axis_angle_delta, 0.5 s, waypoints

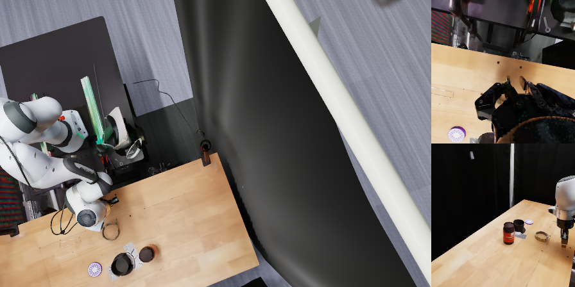R 370 126 58, -20 -5 -98, -24 97 -1, 33. Camera 543 613 1545, -20 6 -98, 29 96 0

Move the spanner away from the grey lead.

position: -18.0 7.7 -1.6; rotation: 0.04 -0.09 1.00 15.6; gripper: 3.3
